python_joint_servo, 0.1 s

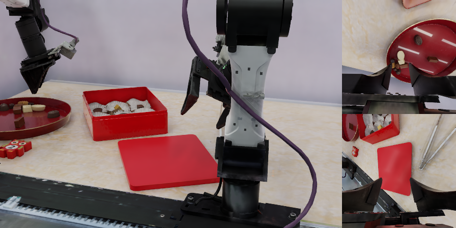R joints 8 64 37 -27 -33 -2, 235 -182 113, 40 62 -68, 45 -78 -44, 86. L joints 9 125 108 -69 16 80, 434 370 81, 10 -26 -96, -94 -33 -1, 52. Camera -683 -397 435, 90 28 -32, 30 -95 0
right.servo_j([0.133, 1.109, 0.642, -0.471, -0.581, -0.031])
right.gripper.move(0.086)
left.servo_j([0.165, 2.181, 1.884, -1.198, 0.275, 1.405])
left.gripper.move(0.052)

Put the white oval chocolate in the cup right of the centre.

left.servo_j([0.173, 2.212, 1.876, -1.187, 0.305, 1.421])
